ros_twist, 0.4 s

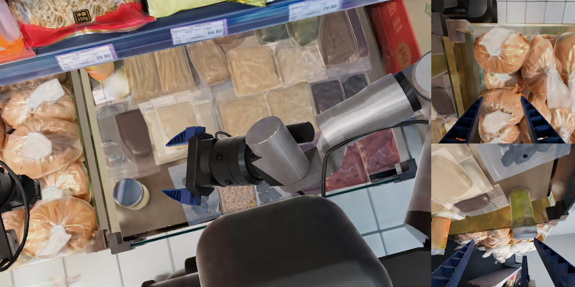R 277 84 165, 20 68 -70, -96 29 2, 89. L 279 374 185, -9 1 -100, -1 100 1, 57. Camera 142 19 1099, 17 -4 -98, -24 -97 0

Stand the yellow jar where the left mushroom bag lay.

right_twist: {linear: {x: 0.115, y: -0.056, z: 0.023}, angular: {x: 0.00, y: 0.00, z: 0.00}}
right_gripper: {position: 0.090}
left_twist: {linear: {x: 0.000, y: 0.000, z: 0.000}, angular: {x: 0.00, y: 0.00, z: 0.00}}
left_gripper: {position: 0.058}
